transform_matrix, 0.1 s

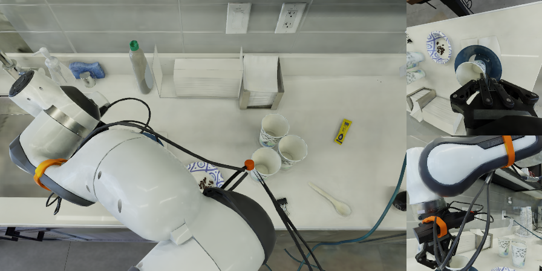R 524 369 108, -2 -33 -94, -1 94 -33, 7. Camera 204 112 852, 45 1 -89, 2 -100 -1
matrix: -1.000 -0.006 -0.017 0.524 0.000 0.944 -0.329 0.369 0.018 -0.329 -0.944 0.108; gripper: 0.007

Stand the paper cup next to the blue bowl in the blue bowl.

matrix: -1.000 -0.008 -0.014 0.524 -0.003 0.944 -0.329 0.369 0.016 -0.329 -0.944 0.109
